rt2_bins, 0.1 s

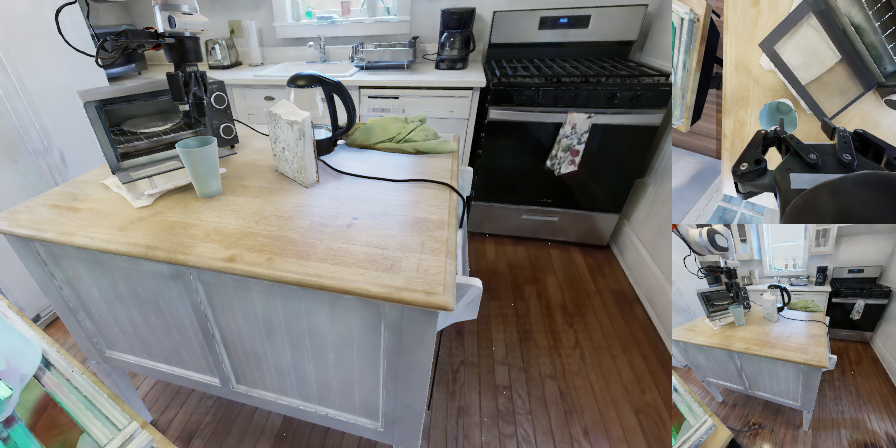R 542 157 172, -13 -5 -99, 87 47 -14, 68. Camera 25 -564 383, 70 47 -53, 53 -85 -5

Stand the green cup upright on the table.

0 128 128 128 128 128 128 58
